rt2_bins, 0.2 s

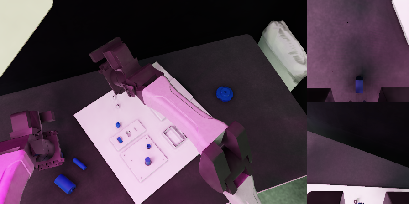R 570 -4 112, 69 30 -67, 39 -92 -1, 13. L 394 237 38, 31 1 -95, -3 -100 -2, 17. Camera 144 8 757, 45 -15 -88, -31 -95 0

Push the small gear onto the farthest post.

0 128 130 121 128 128 129 255 128 128 128 128 128 128 196
